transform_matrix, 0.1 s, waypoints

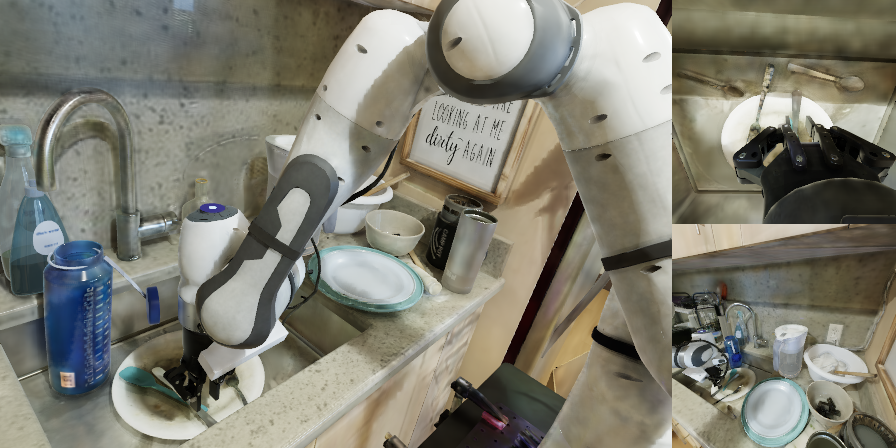R 493 228 69, -3 0 -100, -6 100 0, 32. Camera 40 518 661, 58 -70 -41, -71 -69 17
matrix: -0.997 -0.064 -0.033 0.493 -0.064 0.998 -0.003 0.228 0.034 -0.001 -0.999 0.069; gripper: 0.032

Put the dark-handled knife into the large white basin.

matrix: -0.998 -0.065 -0.004 0.503 -0.065 0.998 -0.002 0.230 0.004 -0.001 -1.000 0.038; gripper: 0.031
